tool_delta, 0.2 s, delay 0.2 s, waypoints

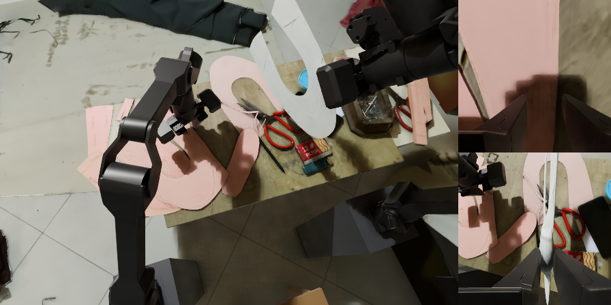R 188 421 296, -40 86 33, 86 22 47, 7. L -110 721 356, 0 100 -2, 80 1 61, 25. Camera 750, 0 93 37, 100 0 0

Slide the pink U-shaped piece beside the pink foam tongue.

R500500500499500500493 L500500504500499500501
